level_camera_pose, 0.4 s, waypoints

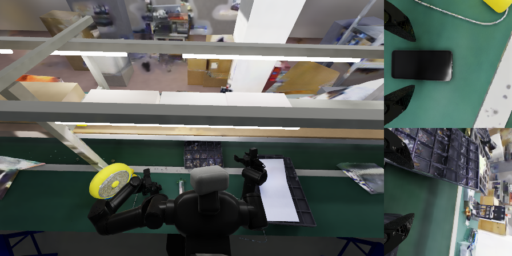R 417 1081 589, -21 59 78, 97 1 25, 92. L -296 1284 327, 0 100 0, 94 0 33, 92. Camera 1307, 1 78 62, 100 -2 0
R604770397479559578597501525092 L426821332500600500594500533092

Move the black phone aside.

L427825334500600500595500533092
